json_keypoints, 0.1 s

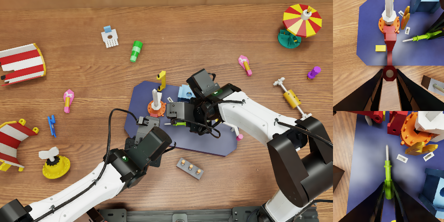R 288 -39 37, 4 30 -95, 100 -3 3, 17. L 217 88 60, 49 -10 -87, -21 -98 -1, 27. Camera 30 36 886, 33 -1 -94, -2 -100 0
{"right": {"points": [282.7, -75.5, 151.2, 269.3, -38.8, 36.3, 305.8, -40.0, 37.4]}, "left": {"points": [158.7, 100.2, 164.2, 212.4, 65.3, 60.1, 222.2, 111.4, 60.4]}}

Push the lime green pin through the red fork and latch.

{"right": {"points": [282.7, -74.9, 151.2, 269.8, -38.4, 36.2, 306.0, -39.7, 37.4]}, "left": {"points": [158.7, 100.1, 164.3, 215.2, 78.6, 60.1, 219.4, 98.2, 60.3]}}
